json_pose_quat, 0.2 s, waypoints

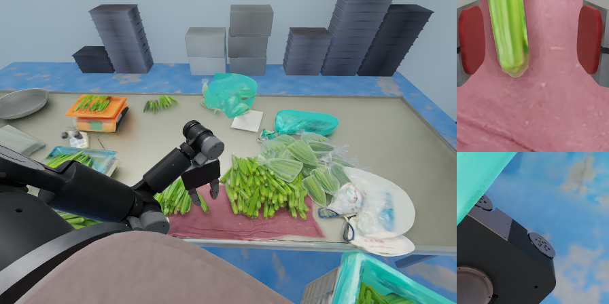R 143 -562 67, 0 0 -100, -79 -61 0, 106. L 388 355 59, 0 1 -100, 81 -58 0, 59. Base. Head 30 48. Camera 66 41 862, 57 34 -74, 51 -86 -1
{"right": {"position": [0.143, -0.562, 0.067], "rotation": [0.002, -0.897, 0.442, -0.001], "gripper": 0.106}, "left": {"position": [0.388, 0.355, 0.059], "rotation": [0.002, -0.890, -0.457, -0.002], "gripper": 0.059}, "base": [0.000, 0.000, 0.000], "head": [0.525, 0.839]}

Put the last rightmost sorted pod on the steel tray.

{"right": {"rotation": [0.001, -0.897, 0.442, 0.000]}, "left": {"gripper": 0.053}}
